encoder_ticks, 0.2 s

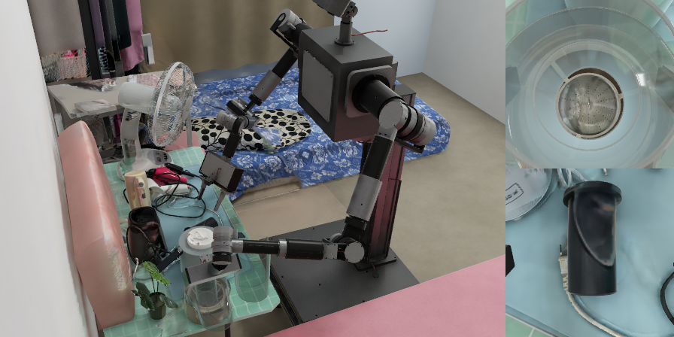R joints 134 -94 -135 -88 16 91 26, 489 9 140, 49 22 -85, 41 -91 0, 82. L joints -123 -67 112 -75 -67 89 72, 601 355 136, 1 -61 -79, -100 -3 1, 68. Camera 881 1532 1353, -28 -78 -56, -94 34 0
3567,982,509,1048,2228,3081,2340,82,647,1287,3319,1196,1281,3061,2863,68

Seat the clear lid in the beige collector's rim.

3568,984,511,1048,2230,3081,2338,82,649,1285,3320,1204,1282,3056,2877,50
